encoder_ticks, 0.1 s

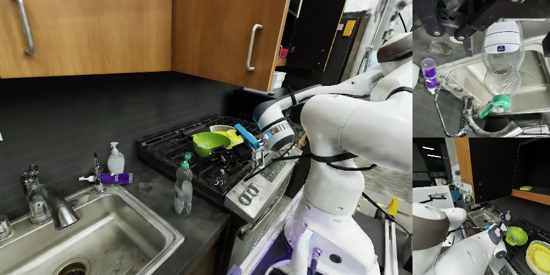R joints 64 -61 -119 -156 23 150 34, 377 -4 320, 45 84 -28, -89 44 -10, 84. Camera 0 515 727, 56 -72 -41, -76 -64 9
2776,1354,689,278,2308,3753,2437,84

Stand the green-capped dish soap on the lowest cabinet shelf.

2789,1337,667,270,2330,3758,2470,84
